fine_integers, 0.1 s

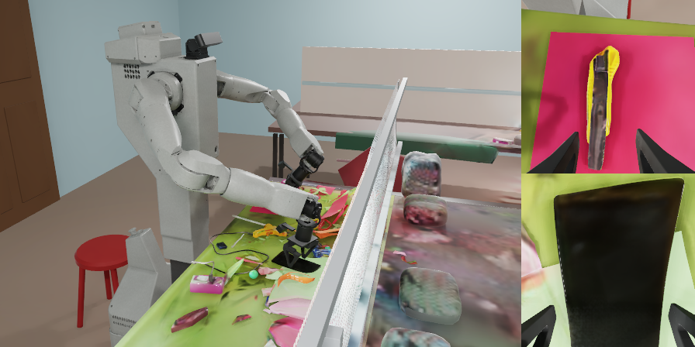R 595 -249 25, -19 -4 -98, 32 94 -10, 89. L 398 223 83, -62 -9 -78, -14 99 -1, 45. Camera 972 -1648 881, -33 88 -34, 94 35 0
59494,-24921,2525,-4914,-29203,1009,8925,39801,22337,8250,1669,-24651,710,4489

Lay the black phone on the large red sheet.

59066,-25592,1516,-4848,-29306,-82,8999,40736,28939,9777,3796,-24552,1315,5999
